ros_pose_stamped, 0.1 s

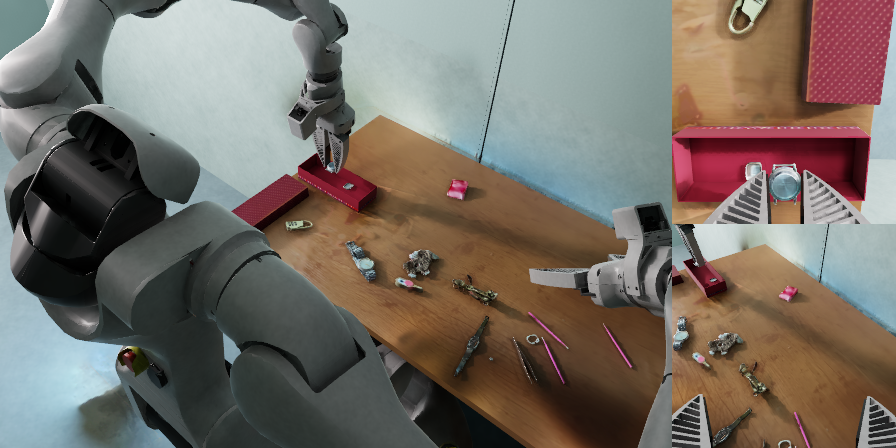R 494 -307 232, 41 58 -70, 82 -58 0, 119. L 578 259 67, 12 1 -99, -4 100 0, 25. Camera -224 -457 983, 52 46 -72, 66 -75 0
right_pose: {position: {x: 0.4945, y: -0.3070, z: 0.2320}, orientation: {x: -0.820, y: -0.423, z: -0.341, w: 0.178}}
right_gripper: {position: 0.1186}
left_pose: {position: {x: 0.5778, y: 0.2586, z: 0.0669}, orientation: {x: -0.019, y: 0.998, z: 0.003, w: 0.060}}
left_gripper: {position: 0.0248}

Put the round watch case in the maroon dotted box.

right_gripper: {position: 0.1199}
left_pose: {position: {x: 0.5800, y: 0.2578, z: 0.0507}, orientation: {x: -0.020, y: 0.998, z: 0.002, w: 0.061}}
left_gripper: {position: 0.0206}
